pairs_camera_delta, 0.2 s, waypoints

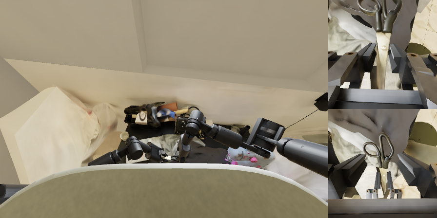R 103 302 743, -6 63 77, 2 77 -63, 55. L 14 349 790, 52 54 66, 8 74 -67, 24. Base. Camera 982, 0 -67 -75

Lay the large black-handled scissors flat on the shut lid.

R: position x=+23 y=-13 z=-9 rotation rx=+0.3 ry=+0.0 rz=+0.1 grip=-1 | L: position x=+0 y=+0 z=+0 rotation rx=-0.2 ry=+0.2 rz=+0.0 grip=-24 | base forward=+0 left=+0 turn_left=-0.1
